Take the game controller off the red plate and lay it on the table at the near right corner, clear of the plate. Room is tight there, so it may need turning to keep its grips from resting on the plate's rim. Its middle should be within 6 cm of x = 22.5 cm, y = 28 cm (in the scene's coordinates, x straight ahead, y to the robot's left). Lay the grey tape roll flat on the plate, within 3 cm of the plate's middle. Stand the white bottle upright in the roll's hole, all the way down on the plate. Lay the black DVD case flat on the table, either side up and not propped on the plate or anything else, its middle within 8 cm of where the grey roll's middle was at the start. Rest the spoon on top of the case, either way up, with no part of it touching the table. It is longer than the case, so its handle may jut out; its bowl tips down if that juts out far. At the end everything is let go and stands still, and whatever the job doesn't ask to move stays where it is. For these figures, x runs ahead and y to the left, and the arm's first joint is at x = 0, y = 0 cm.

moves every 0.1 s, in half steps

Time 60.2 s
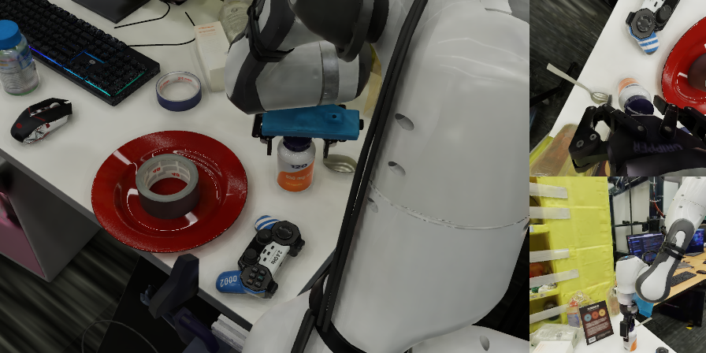C550 R517704430499600500400499505088e532558347

R497504505
R497500505
R497500505
R496500503
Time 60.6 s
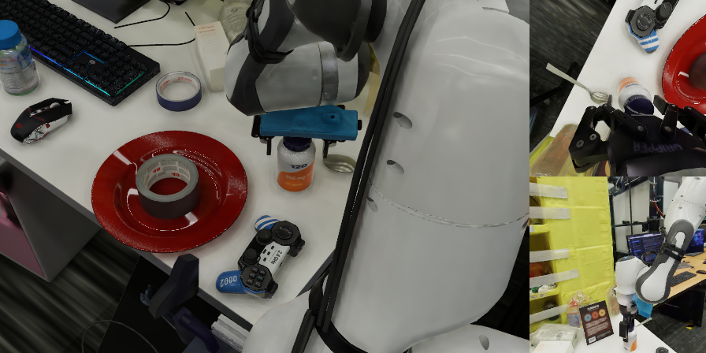C550 R517704430500600500400500506088e532558348

hold
hold
hold
hold
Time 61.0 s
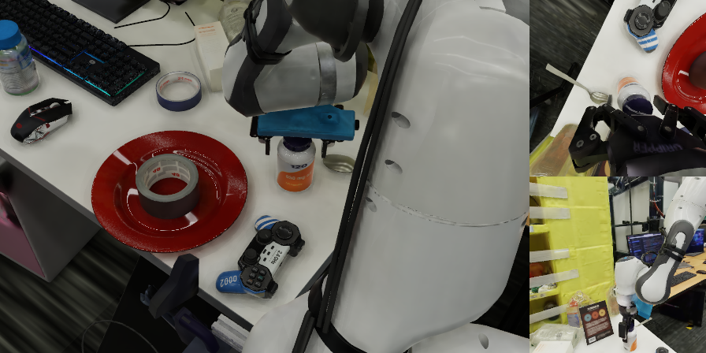C550 R517704430500600500400500506088e531558348

hold
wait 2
R500500498500500500460
R500500498500500500460
R500500498500500500460
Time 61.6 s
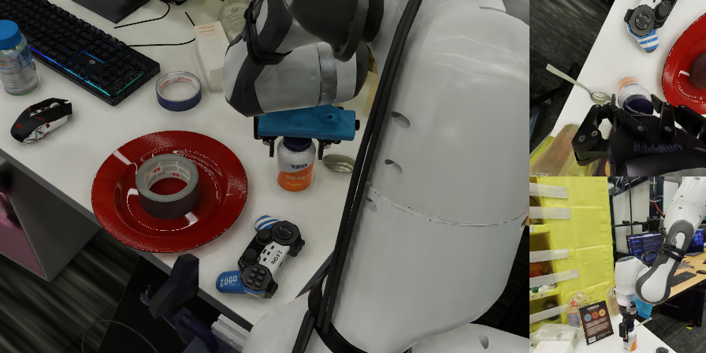C550 R517704430500600500400500507071e531558348

R500500498500500500460
R500500498500500500460
R500500498500500500460
R500500498500500500460
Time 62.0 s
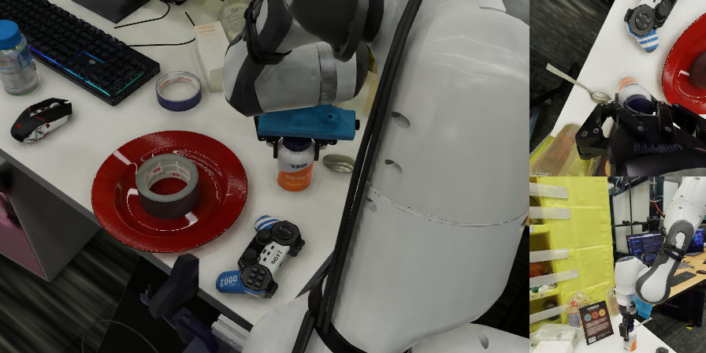C550 R517704431500600500400500506063e531558348

R500500498500500500460
R500486498
R500472498
R500454498
R500436498
R499422496
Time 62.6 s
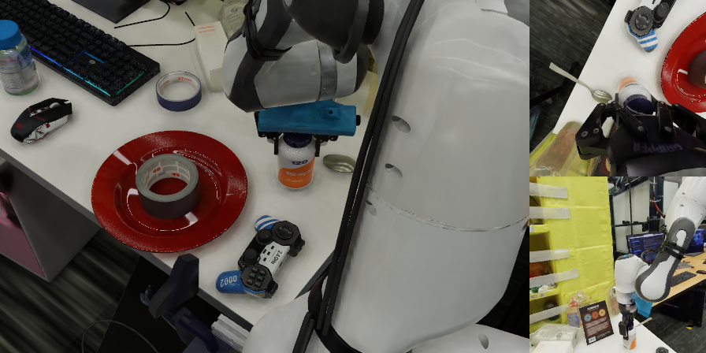C550 R517701431501600501400501506063e531557346

R497414495
R496418493
R498426492
R498446492
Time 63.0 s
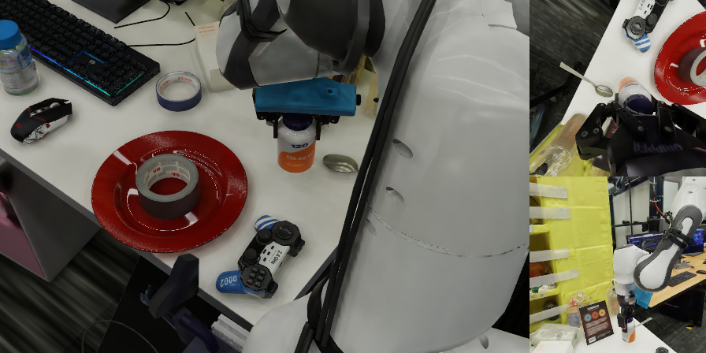C550 R517692432502600501400502507063e530553340

R500464492
R500478490
R500484490
R498484490
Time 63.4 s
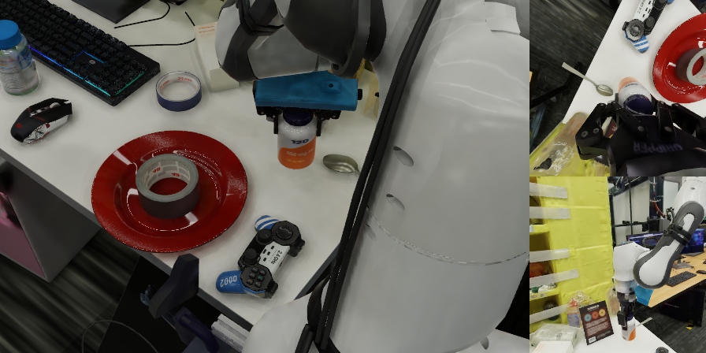C550 R517690431501600501400501507063e530553339

R500484492
R501486494
R499492496
R499498496
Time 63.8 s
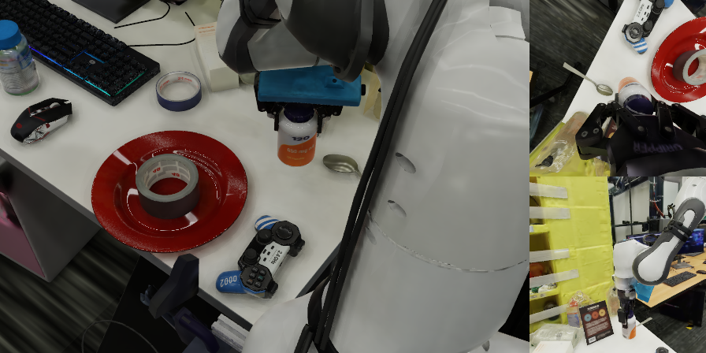C550 R517687431500600500400500506063e530552337

R499502496
R499504496
hold
hold
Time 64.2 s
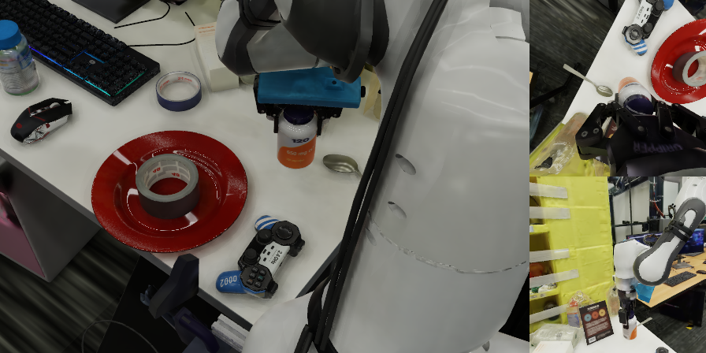C550 R517688430500600500400500506063e530552337

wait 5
R488490500
R475482499500496500490
R447484492500492500490
R424490487500488500490
R406498480498486500490
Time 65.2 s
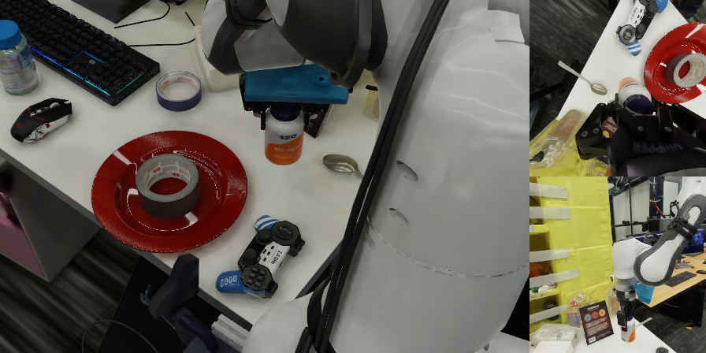C550 R510686430500600501400499501063e529551336

R429502480498490498490
R429504480498492498490
R429506482498492498490
R419506482498490498490
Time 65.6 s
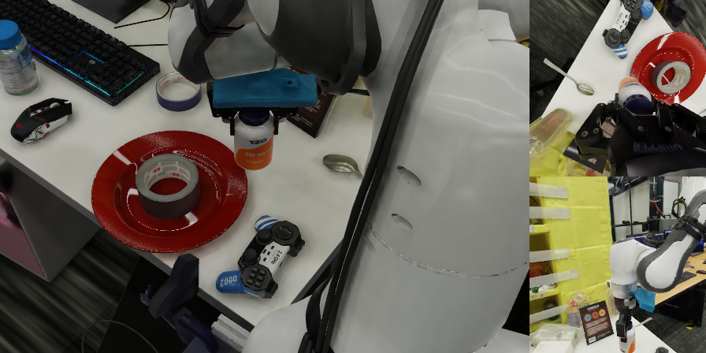C550 R498686427499600501400499495063e526551336

R434506485497492496490
R428508486497492496490
R424512487499490496490
R414514489499488496490
